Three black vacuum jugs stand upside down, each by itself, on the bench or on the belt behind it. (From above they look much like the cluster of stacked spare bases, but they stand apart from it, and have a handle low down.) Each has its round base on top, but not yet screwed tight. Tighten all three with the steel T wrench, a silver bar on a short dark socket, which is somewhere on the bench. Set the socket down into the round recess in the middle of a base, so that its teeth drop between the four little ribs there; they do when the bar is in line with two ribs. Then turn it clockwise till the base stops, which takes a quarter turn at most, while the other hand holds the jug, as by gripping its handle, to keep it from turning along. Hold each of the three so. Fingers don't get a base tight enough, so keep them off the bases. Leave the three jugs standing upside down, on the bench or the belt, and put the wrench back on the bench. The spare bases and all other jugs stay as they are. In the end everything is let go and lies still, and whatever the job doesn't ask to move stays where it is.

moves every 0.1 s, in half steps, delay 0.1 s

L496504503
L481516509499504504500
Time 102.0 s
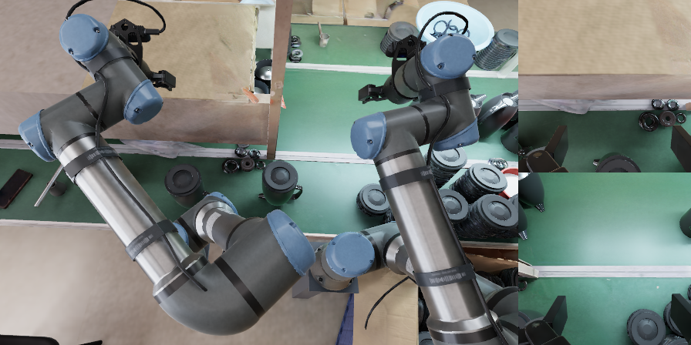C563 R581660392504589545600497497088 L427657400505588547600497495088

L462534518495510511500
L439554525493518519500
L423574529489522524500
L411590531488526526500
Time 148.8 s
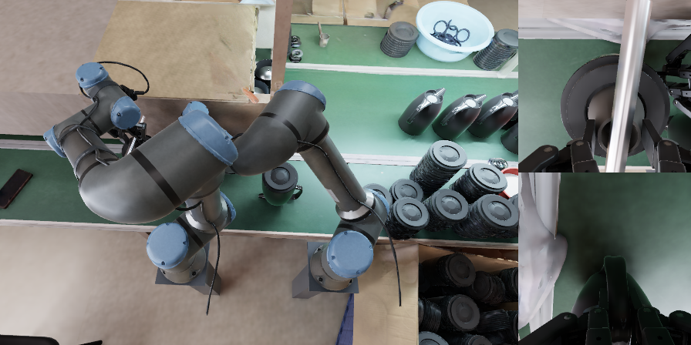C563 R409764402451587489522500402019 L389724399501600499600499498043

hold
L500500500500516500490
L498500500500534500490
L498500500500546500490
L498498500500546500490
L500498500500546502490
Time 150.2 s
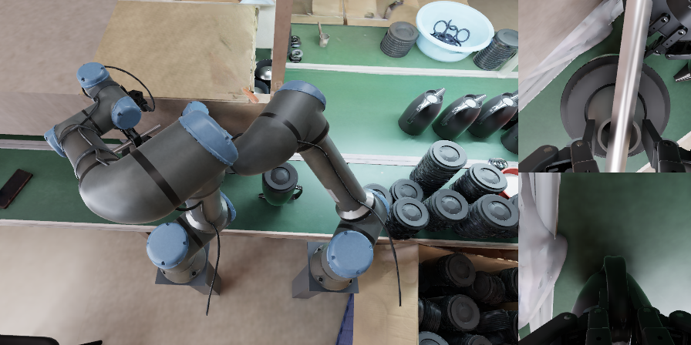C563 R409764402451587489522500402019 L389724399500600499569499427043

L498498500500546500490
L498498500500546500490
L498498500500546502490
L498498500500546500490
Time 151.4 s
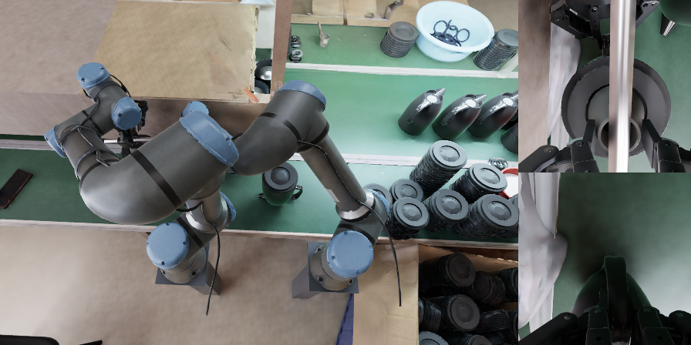C563 R409764402451587489522500402019 L389724399500600500507500400043

hold
R502498500500500500528 L500496498500496500490
R502498500500500500528 L500494500500494500490
R506486501500500500528 L500486500500494500490
R510476501500500500518 L498478502
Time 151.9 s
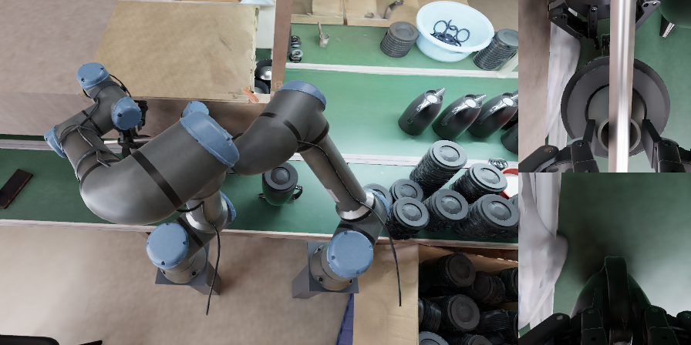C563 R409764403452587489522500402035 L389724399500600499510499400043

R514466502500500500505 L498474502
R514468502 L498474502
R514466502 L498474502
R512468500 L498474502
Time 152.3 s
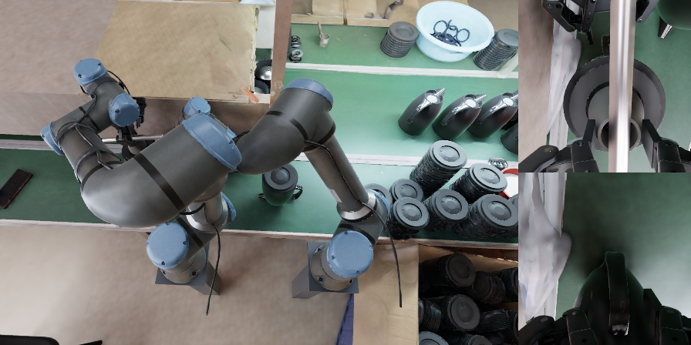C563 R412759403452587489521500402047 L389720399500600499510499401043

R512468500 L498474502
R512470500 L498476502
R508480501 L498482502
R504490499 L498492502
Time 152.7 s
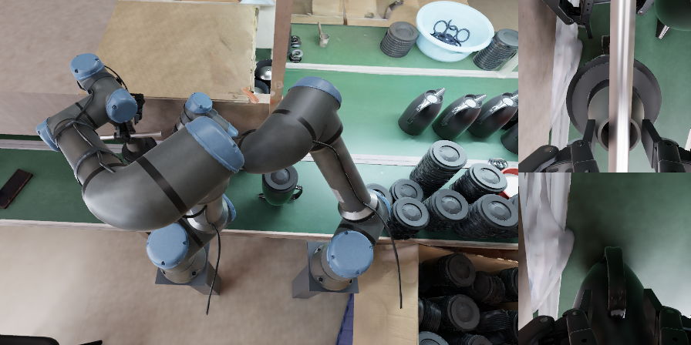C563 R414754404452587489521500402047 L389717399500600499510499401043

L498496502
L498496502
L498496502
L498496502
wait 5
R514486500500504502500
R549454501501514504500
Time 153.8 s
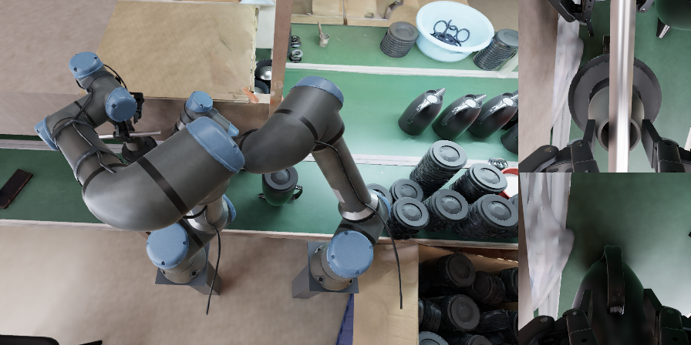C563 R414753403451587489522500402047 L389716399500600499510500401043

R599414500499526508500
R647386493499536510500
R677380481498544512500
R688390469498546512500
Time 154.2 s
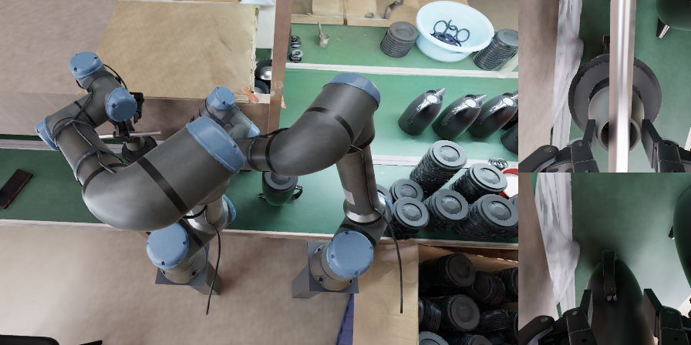C563 R434738403446584497505500400047 L389716399500600499510500401043

R678412462498542514500
R648438463500534512500
R599464472499522508500
R544486486499510504500
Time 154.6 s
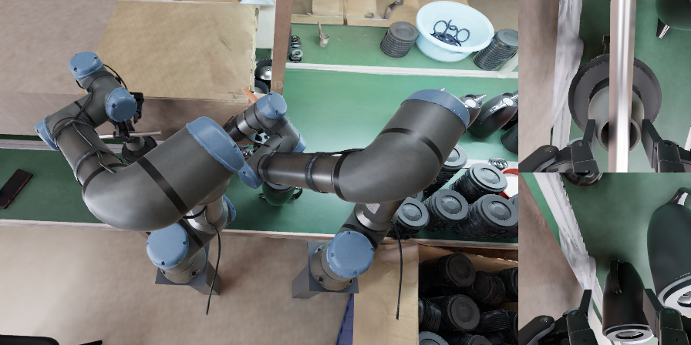C563 R464723396441580511480498402047 L389716399500600499510500401043

R510498497
hold
hold
hold
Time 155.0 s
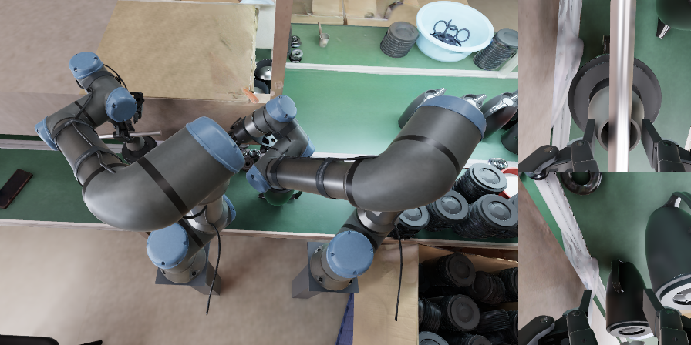C563 R467722395440579512478498402047 L389716399500600500510500401043

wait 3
R490518487500502498500
R468564448499504492500
R451618396496506488500
R449650354498506486500
R466644345498506488500
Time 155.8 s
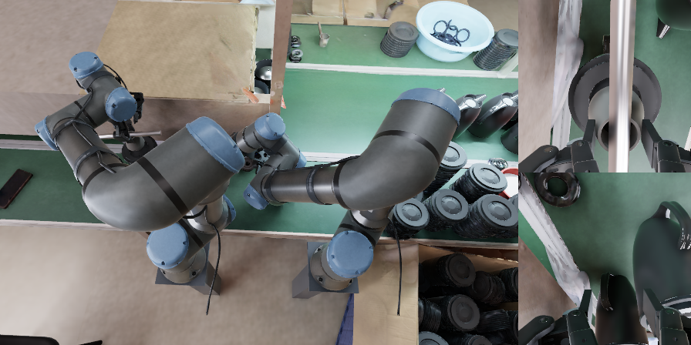C563 R461735383444582513475498403047 L389716399500600500510500401043

R485614365503506490500
R499570409501506494500
R502530457
R503506490
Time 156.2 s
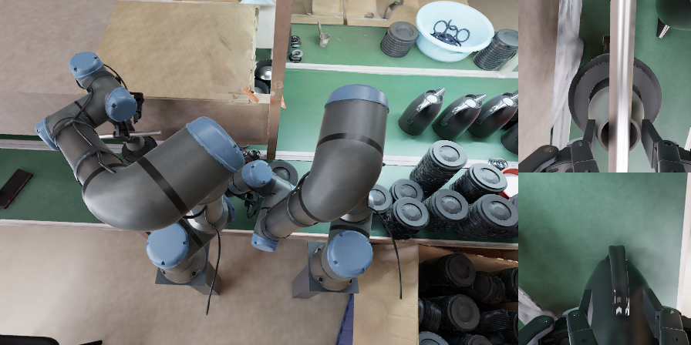C563 R458754362449585515471500404047 L389716399500600500510500401043

hold
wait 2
L547494487500514500490
L647488453500544500490
L728492413500570500490
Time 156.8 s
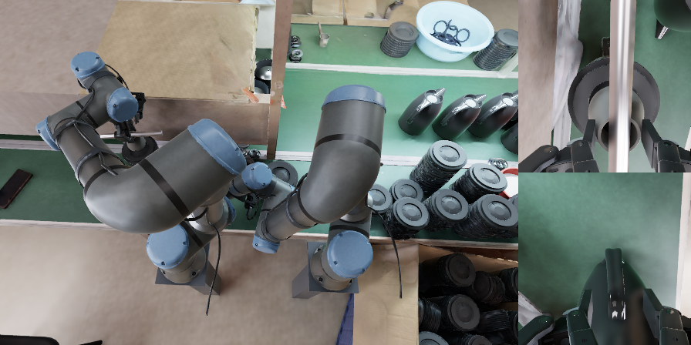C563 R458754361449585515471500404047 L394715398500600500505500400043

L705502408500566500490
L605506446500536500490
L528504484500510500490
hold
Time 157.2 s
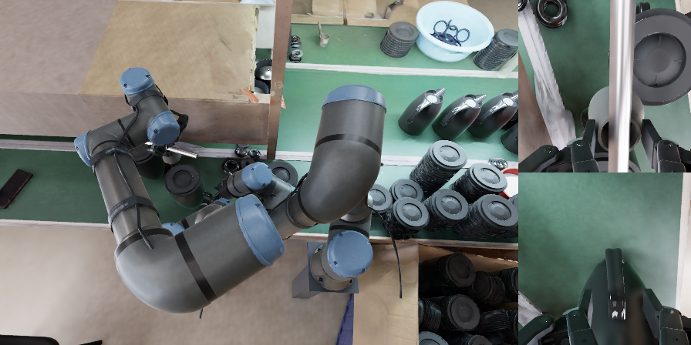C563 R459754361449585515471500404047 L424714385499600500472500404043

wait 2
R496506501 L505506489
R492512501 L511508478
R488516504 L514510472
R488514504 L516510471500502500490
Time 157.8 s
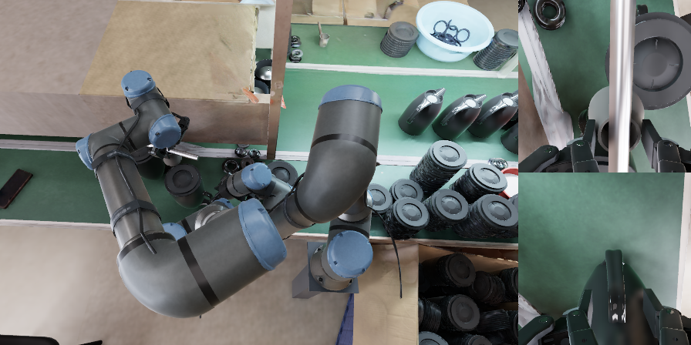C563 R458756361449585515471500404047 L425715383499600500473500404043

R488514504500498500500 L514512472
R490514501 L514512472
R490514501 L513510476
R492510501 L510508482
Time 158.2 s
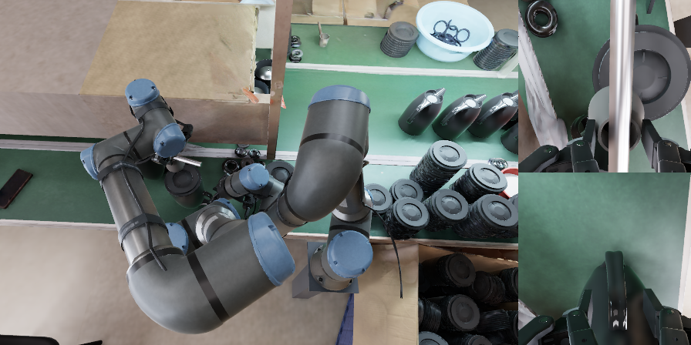C563 R456758362449585515472500404047 L428717378499600500472500404043

R492508501 L510506484
R492508501 L510506482500502500490
R492508501 L509506480
R492508501 L508508483
